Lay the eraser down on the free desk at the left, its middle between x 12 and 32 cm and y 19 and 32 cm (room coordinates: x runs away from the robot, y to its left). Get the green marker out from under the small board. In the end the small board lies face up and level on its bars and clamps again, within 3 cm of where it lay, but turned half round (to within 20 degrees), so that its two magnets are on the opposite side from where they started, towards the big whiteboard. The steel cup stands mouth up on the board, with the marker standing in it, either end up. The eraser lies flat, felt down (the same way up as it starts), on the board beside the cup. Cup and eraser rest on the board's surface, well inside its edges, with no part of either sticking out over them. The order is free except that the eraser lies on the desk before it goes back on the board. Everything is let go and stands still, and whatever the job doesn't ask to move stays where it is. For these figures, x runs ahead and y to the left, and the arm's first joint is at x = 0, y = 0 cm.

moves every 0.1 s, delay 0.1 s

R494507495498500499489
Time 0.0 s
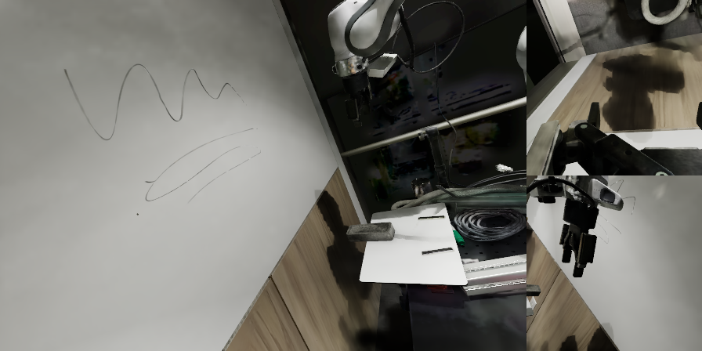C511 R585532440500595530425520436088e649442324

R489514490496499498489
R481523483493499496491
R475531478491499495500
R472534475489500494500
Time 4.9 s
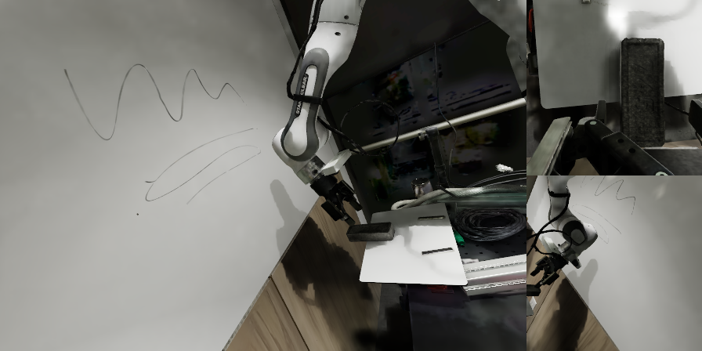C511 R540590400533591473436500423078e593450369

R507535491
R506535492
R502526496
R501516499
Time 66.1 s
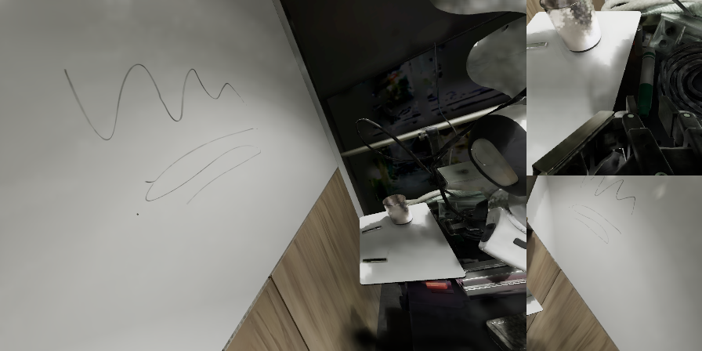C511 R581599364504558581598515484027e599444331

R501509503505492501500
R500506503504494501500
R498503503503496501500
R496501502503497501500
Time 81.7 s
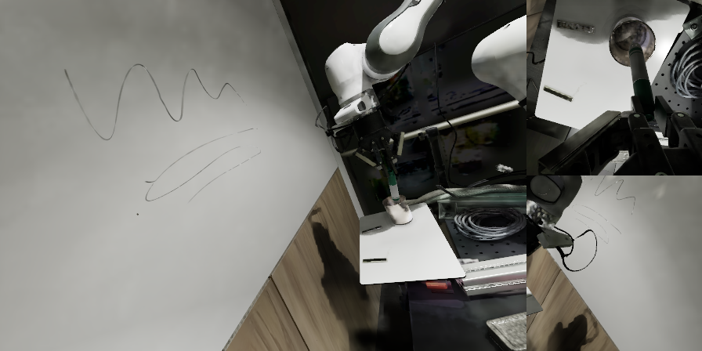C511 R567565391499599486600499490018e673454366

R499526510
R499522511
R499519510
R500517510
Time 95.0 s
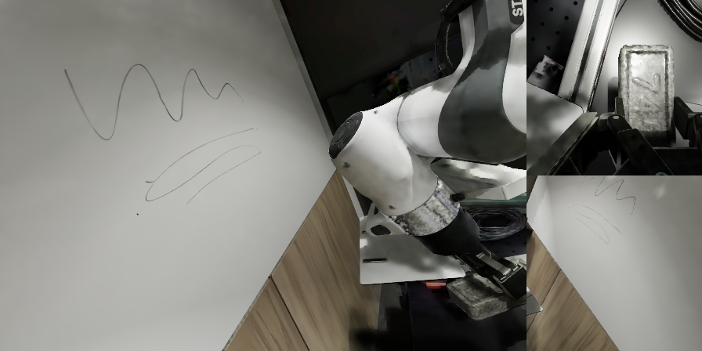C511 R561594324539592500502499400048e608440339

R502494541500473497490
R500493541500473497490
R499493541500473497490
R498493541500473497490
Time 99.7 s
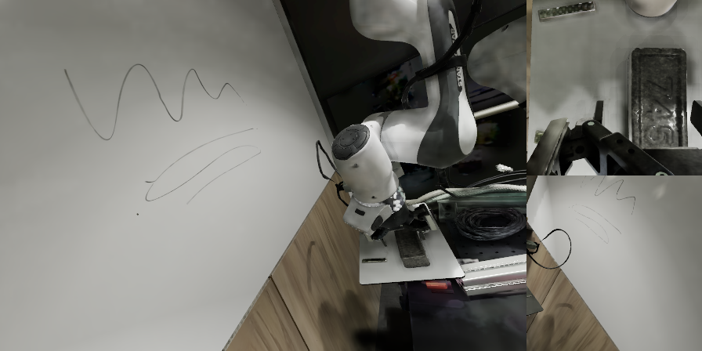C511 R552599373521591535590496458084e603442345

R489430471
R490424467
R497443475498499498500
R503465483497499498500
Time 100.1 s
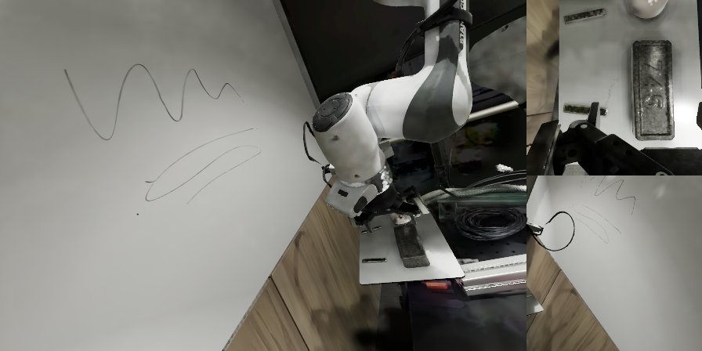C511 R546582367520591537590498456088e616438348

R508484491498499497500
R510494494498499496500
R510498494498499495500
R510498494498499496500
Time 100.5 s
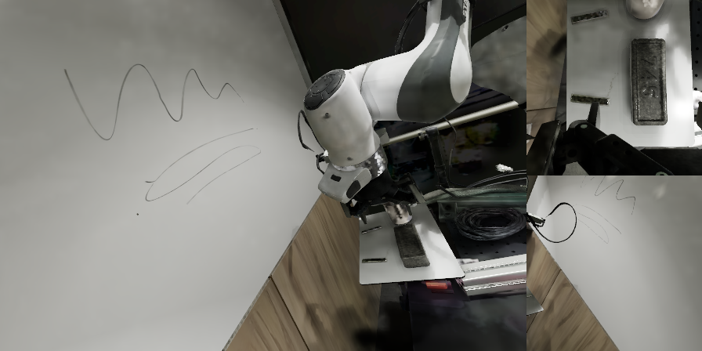C511 R545576365519591536590499456088e623438350

R507498495499499497500
R504497496
R503498497
R501498499
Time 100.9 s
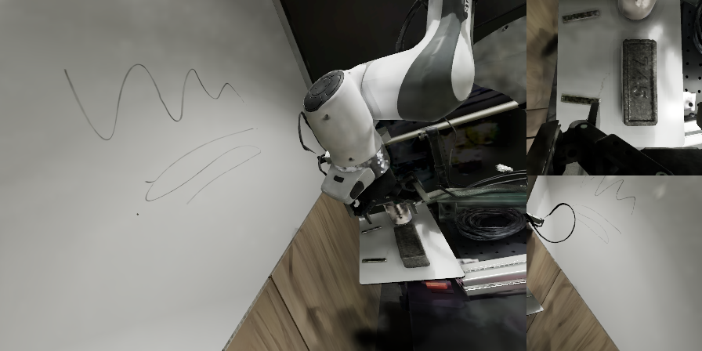C511 R547576363522591535590495457088e623438350

hold
hold
hold
hold
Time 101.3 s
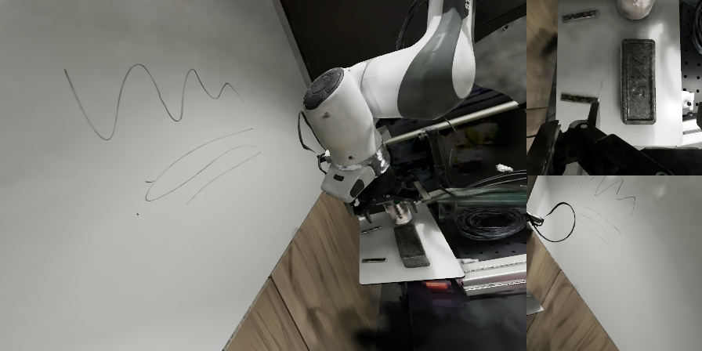C511 R547576363522591535590495457088e623438350

hold
hold
hold
hold
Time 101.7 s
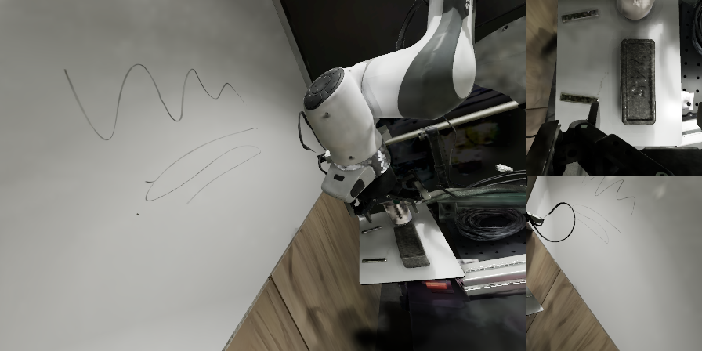C511 R548576363522591535590495457088e623438350

hold
hold
hold
hold
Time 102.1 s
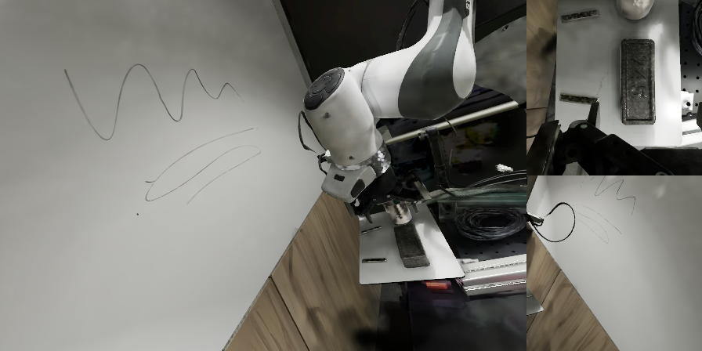C511 R548576363522591535590495457088e623438350

hold
hold
hold
hold
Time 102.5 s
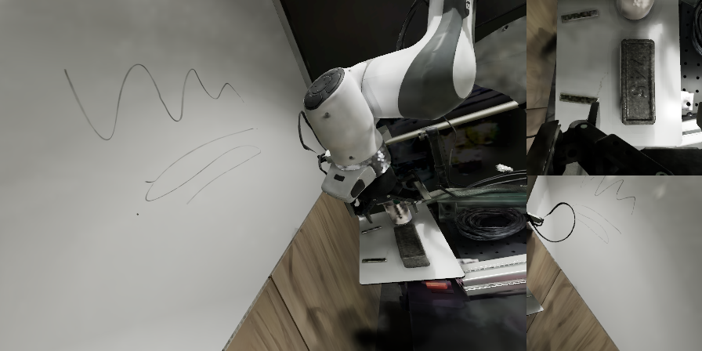C511 R548576363522591535590495457088e623438350

done
